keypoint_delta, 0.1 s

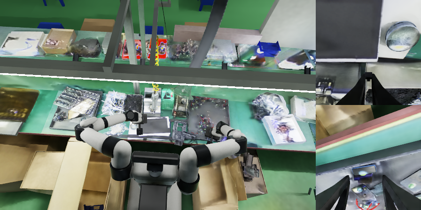R 404 1319 530, 5 99 12, -92 0 40, 44. L -111 1253 627, -1 94 34, -100 0 -3, 8. Camera 1343, 1 86 52, 100 -1 0

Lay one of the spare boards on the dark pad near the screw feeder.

R502504500495501502503500497 L520530467501499500492500500
